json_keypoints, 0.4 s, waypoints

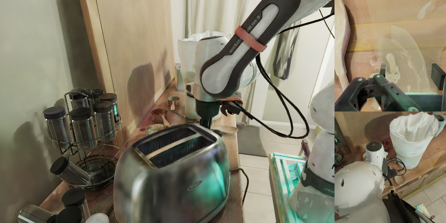R 342 -91 14, -1 -2 -100, -1 100 -2, 67. Camera 272 532 426, 28 -86 -43, -95 -30 -2
{"arm": {"points": [343.1, -88.1, 133.7, 342.6, -133.9, 14.6, 341.9, -47.4, 12.8]}}

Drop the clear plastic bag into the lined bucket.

{"arm": {"points": [343.4, -86.7, 135.9, 343.3, -128.5, 16.5, 343.2, -48.7, 15.3]}}
